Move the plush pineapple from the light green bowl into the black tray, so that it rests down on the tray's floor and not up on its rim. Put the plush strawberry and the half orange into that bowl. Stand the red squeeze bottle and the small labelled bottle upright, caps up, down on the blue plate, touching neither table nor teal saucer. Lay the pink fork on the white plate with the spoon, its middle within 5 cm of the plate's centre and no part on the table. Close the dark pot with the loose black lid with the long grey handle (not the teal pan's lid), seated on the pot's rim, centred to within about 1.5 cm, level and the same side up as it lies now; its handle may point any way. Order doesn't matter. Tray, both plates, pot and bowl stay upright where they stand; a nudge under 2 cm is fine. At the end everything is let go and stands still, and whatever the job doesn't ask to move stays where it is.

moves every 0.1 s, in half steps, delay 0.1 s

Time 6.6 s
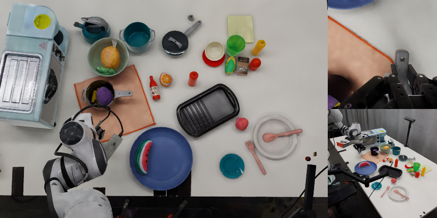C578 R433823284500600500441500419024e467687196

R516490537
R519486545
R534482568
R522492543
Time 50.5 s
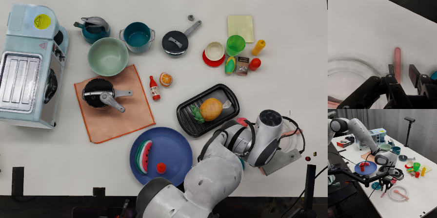C578 R593839266517592464410499457032e504712229

R502512496
R503514493
R503514493
R503512493
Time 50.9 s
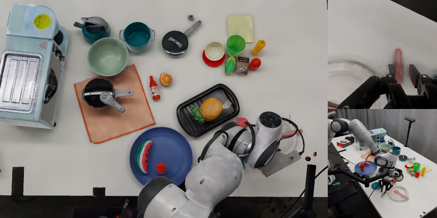C578 R593841265517592464410499457032e505713229

R502514496
R502514496
R502512496
R501508497
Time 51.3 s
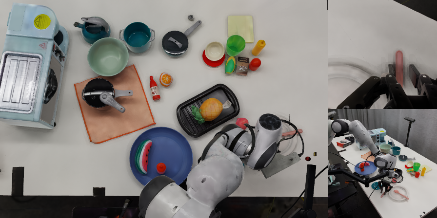C578 R594844264517592464410499457032e505714230

R500506500
R500506500
R500506500
R500506500
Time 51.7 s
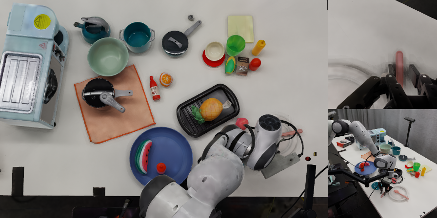C578 R594845263517592464410499457032e506714230

R501508502
R501508502
R503506501
R500506500
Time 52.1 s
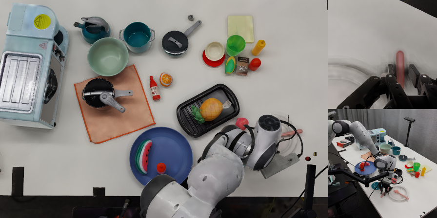C578 R594846263517592464410499457032e506715230

R500508500
R500508500499500498468
R500508500499500498468
R499508498500500500470
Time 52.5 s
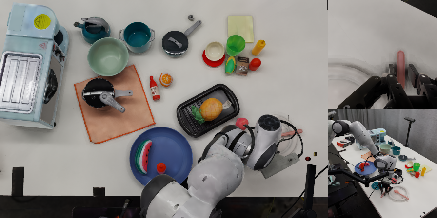C578 R594846264517592464410500456024e506715230

R495508496498500501481
R492508495498500501488
R492508495498500501488
R500500500500500500488
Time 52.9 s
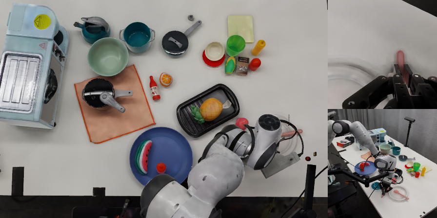C578 R595846264518592464410500456012e506715230

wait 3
R500478500
R500456500
R516426514
R531414523
R550450537
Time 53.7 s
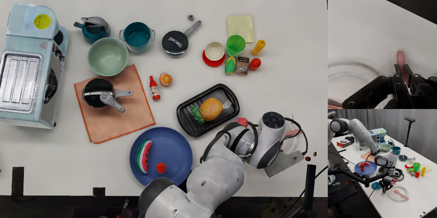C578 R596837266517592465410500456012e506713229

R557488542
R557512542
R557506544
R551492543
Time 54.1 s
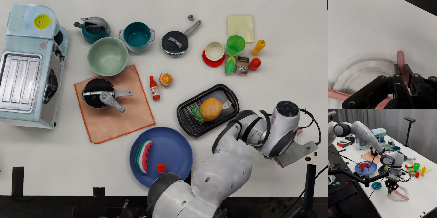C578 R607835273518592464410500456012e511720232

R548494538
R535500525
R523508518
R517512515
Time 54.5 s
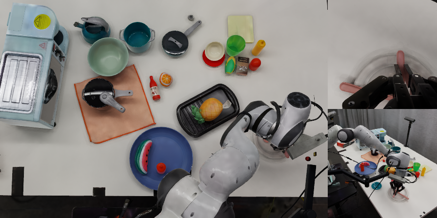C578 R615835280517592464410500456012e516729234

R516514514
R515512509
R513504509
R510502508
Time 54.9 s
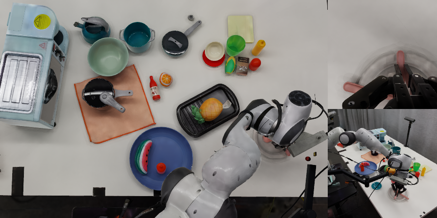C578 R617839282517592464410500456012e519735236

R510504508
R510506508
R512504507
R508498505
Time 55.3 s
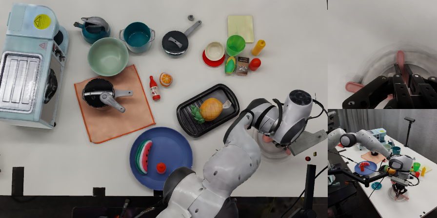C578 R619841283517592464410500456012e520737236

R504496502
R501494502
R501494502
R501494502
R501494502
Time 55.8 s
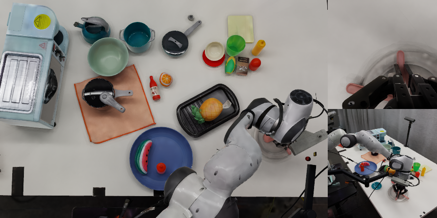C578 R619842283517592464410500456012e521738236

R501496502
hold
hold
hold
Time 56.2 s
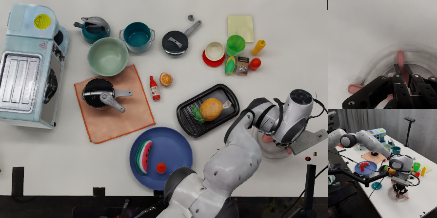C578 R619841284517592464410500456012e521738236

R502498499500500500514
R502498499500500500510
R502498499500500500510
hold
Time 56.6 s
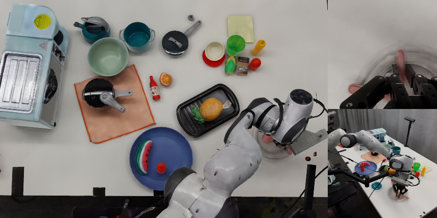C578 R619841284518592464410500456021e521738236

hold
hold
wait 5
R494480506
R490460511
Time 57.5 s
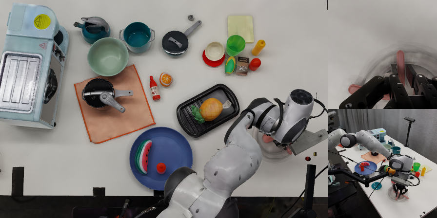C578 R619840284518592464410500456022e520737236

R465456523508498505540
R444470528512498507540
R441486526514498508540
R442488528513498506539
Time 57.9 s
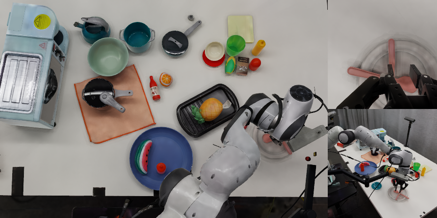C578 R612833288515594470411499455039e517730234

R440486529514498508530
R437486528514498508520
R437488528514498508510
R437488528517498508500
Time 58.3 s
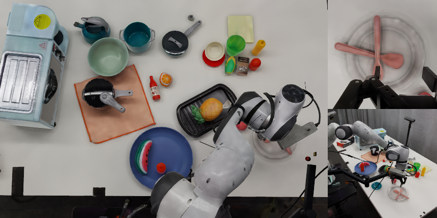C578 R600830295510597479411499454073e512721232

R440488529514498508500
R439486527514498508500
R443490527514498508500
R451492524513498506500
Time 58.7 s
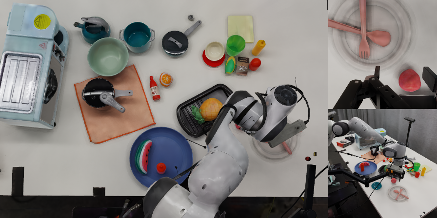C578 R587827301505599489412499452073e508714228

R465492515509500504500
R471502514507500503500
R476510511507500503500
R479514508507500503500
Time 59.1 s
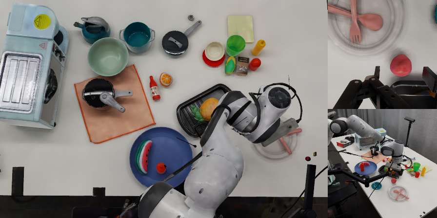C578 R580826304502600495413499451073e506711226

R485510507
R487506506
R488506508504500502500
R485508507
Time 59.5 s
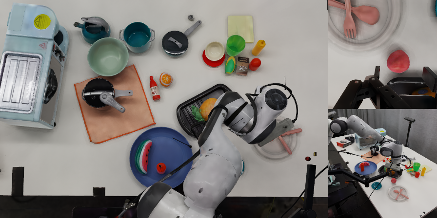C578 R577828306501600498413500451073e506710226

R487508506504500502500
R490504504
R497502502
hold
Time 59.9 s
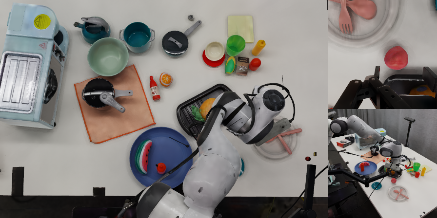C578 R575829307500600499413499451073e505710226

hold
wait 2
R500520500
R501538502
R503534501
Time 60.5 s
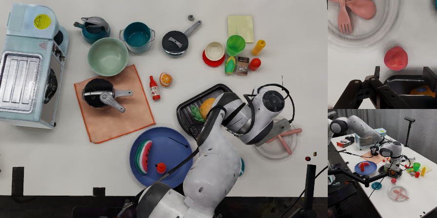C578 R575831307499600500413499451073e506711226

R502528503
R502518503
R501526502
R502528503
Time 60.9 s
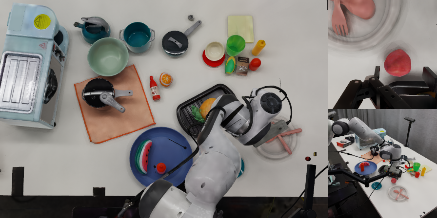C578 R575836307499600500413499451073e507713228

R502518503
R502512503
R503514501
R501518502
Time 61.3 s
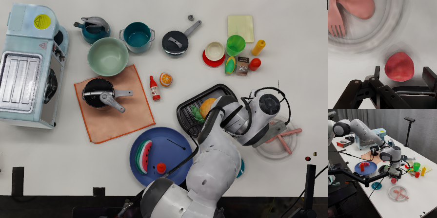C578 R575840307499600500413499451073e508715229

R502518503
R502510503502500499460
R502504503502500499460
R500500500500500500460
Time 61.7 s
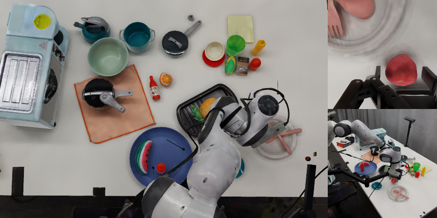C578 R575843307500600500413500451066e508716230

R497500499500500500460
R500500500500500500460
R500500500500500500460
R500500500500500500460
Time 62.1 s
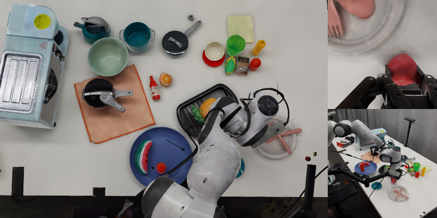C578 R575843307500600500413500451043e508716230

R500500500500500500460
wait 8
R500474500
R500448500
R492410503498496501490
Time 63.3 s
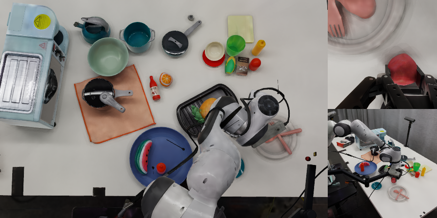C578 R575840307500600501413500451043e507715229

R483394504
R462422515497496499490
R449456521
R442478525499498498490
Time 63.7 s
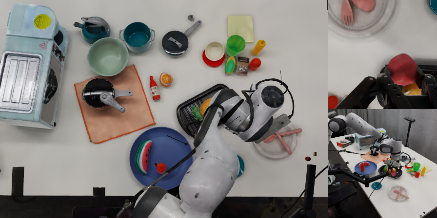C578 R570821310499600500414499449043e503707224

R468484513
R467486512500498500490
R451500517
R431500532499496498490
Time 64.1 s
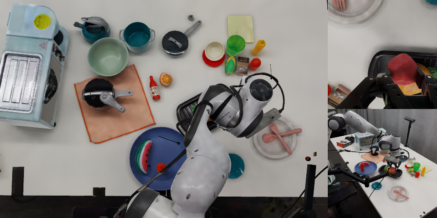C578 R561819313499600500415499447043e499705223

R455496522
R465496515
R457498518500498500490
R431498532
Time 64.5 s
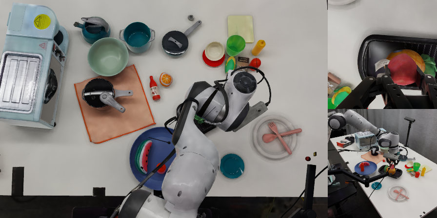C578 R551818319500600500416500446043e496704224

R452496521
R465496515499498498490
R457496518
R431496530500496500490
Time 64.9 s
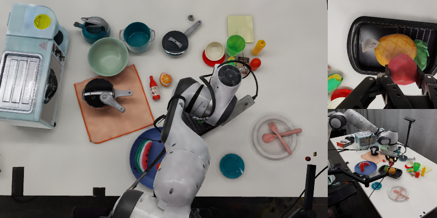C578 R540818324500600500417500444043e493704225

R452496521
R466496517
R457496522499498498490
R431496532
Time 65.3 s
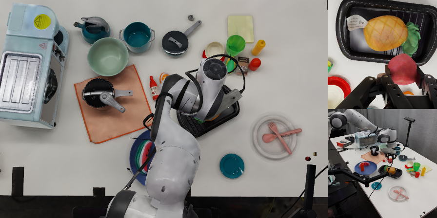C578 R530817328499600501418500443042e490704226

R455500522
R467500519500498500490
R460498523
R432496534
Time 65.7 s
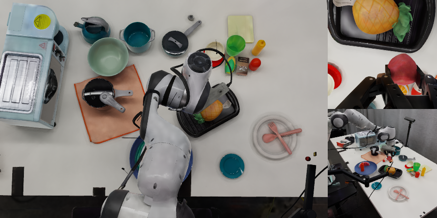C578 R519816333500600501419500441042e487705228

R453500523
R465500520499498498490
R457498522
R431496532499496498490
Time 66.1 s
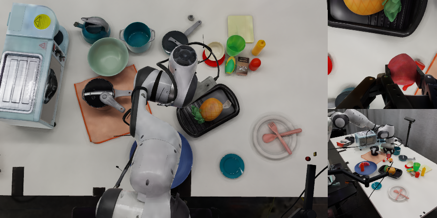C578 R508816338499600501420500440042e484706229

R455498522
R465500520
R458498524500498500490
R432496534
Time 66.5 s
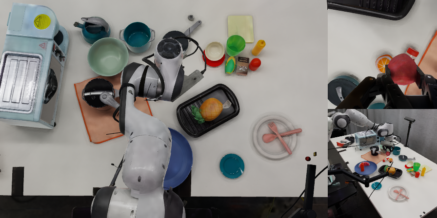C578 R498815343500600501421500438042e481708232

R453498523
R466500521499498498490
R458498524
R432498534497496499490
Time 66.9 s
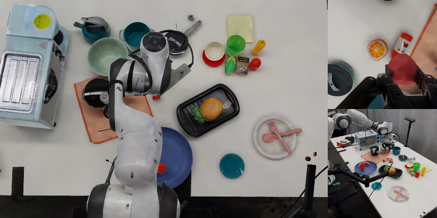C578 R487815348500600501422500437042e478710235

R455498522
R465498523
R458496524502498499490
R431498532
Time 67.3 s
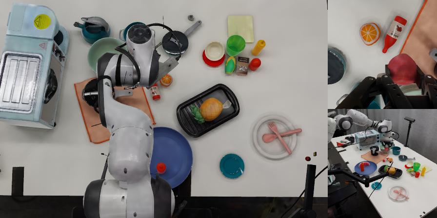C578 R476814353499600500424500435042e475714238

R455500522
R466500521497498499490
R458496527
R432496534500496500490
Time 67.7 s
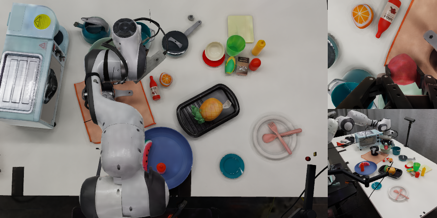C578 R466814358500600500425500434042e471719241

R453500523
R465508520
R458512524500498500490
R432518534
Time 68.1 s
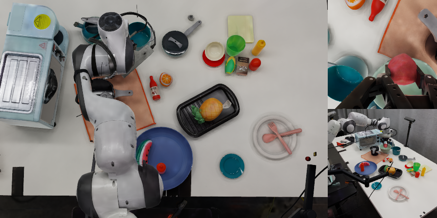C578 R455814363499600500426500433042e468725245

R457512522
R483530514499500498490
R490550511499498498490
R475568513
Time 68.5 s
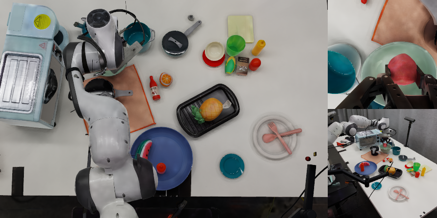C578 R447819367500600500427500432042e464734249

R478546514
R497528507
R506524501500500500490
R503536498
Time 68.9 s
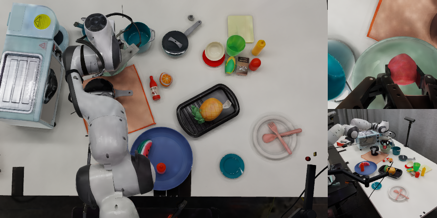C578 R444828368500600500428500431042e463742251

R499534503
R499520503
R498514501
R498516501
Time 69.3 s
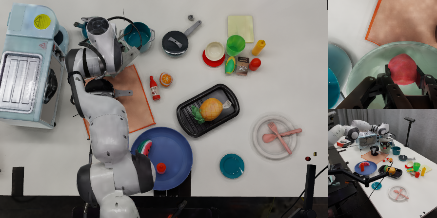C578 R444834368500600500428500431042e463744252

R501518502
R501516502500498500490
R501516502
R499510503
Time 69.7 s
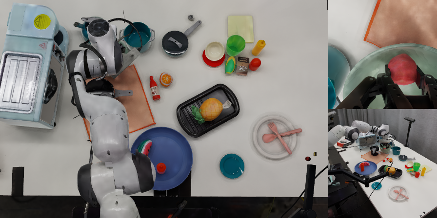C578 R444837368500600500428500430042e463745252

R499504503
hold
hold
hold
